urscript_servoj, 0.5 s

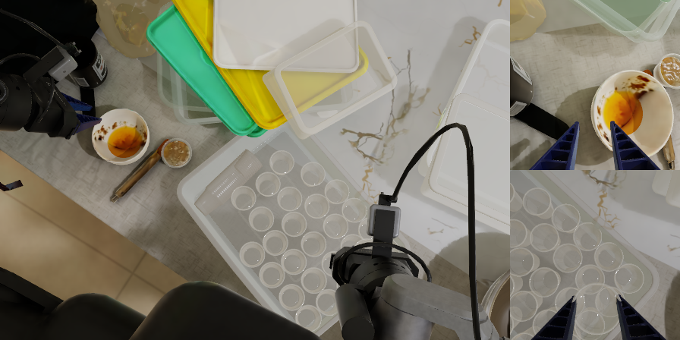R joints -77 -73 81 -146 -48 71 -8, 308 -139 129, 44 16 -88, 35 -94 0, 40. L joints 13 58 19 -103 88 67 119, 324 391 75, 44 -41 -80, -41 -88 22, 33. Camera 147 -19 1065, 21 10 -97, 44 -90 0
servoj([-1.3526, -1.2657, 1.4061, -2.5514, -0.8417, 1.2475, -0.1457]) # right
rq_move(158) # right
servoj([0.2328, 1.0083, 0.3387, -1.7935, 1.5305, 1.1775, 2.0832]) # left
rq_move(174) # left

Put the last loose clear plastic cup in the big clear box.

servoj([-1.4144, -1.1715, 1.4411, -2.5159, -0.9016, 1.1240, -0.4613]) # right
rq_move(164) # right
rq_move(175) # left
